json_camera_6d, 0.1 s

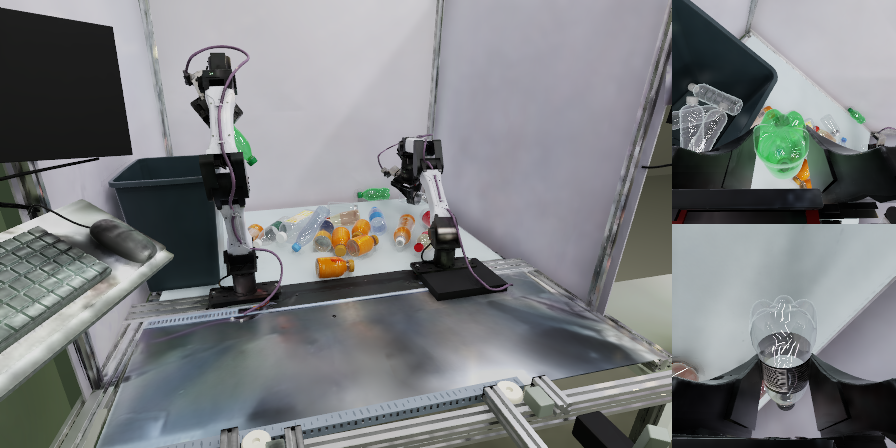R 335 -117 1696, 4 79 61, 64 -49 59, 48. L -338 -289 1153, -41 8 91, 68 -64 37, 52. Camera 608, -2 -93 -37
{"right": {"position": [0.335, -0.117, 1.696], "rotation": [-0.766, -0.372, 0.524, 0.642, -0.491, 0.589], "gripper": 0.048}, "left": {"position": [-0.338, -0.289, 1.153], "rotation": [-0.611, -0.764, -0.207, 0.675, -0.640, 0.367], "gripper": 0.052}}

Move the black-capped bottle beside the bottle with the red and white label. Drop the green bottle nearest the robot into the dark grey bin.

{"right": {"position": [0.338, -0.089, 1.717], "rotation": [-0.793, -0.365, 0.488, 0.608, -0.537, 0.585], "gripper": 0.006}, "left": {"position": [-0.368, -0.324, 1.119], "rotation": [-0.476, -0.792, -0.382, 0.679, -0.607, 0.412], "gripper": 0.012}}
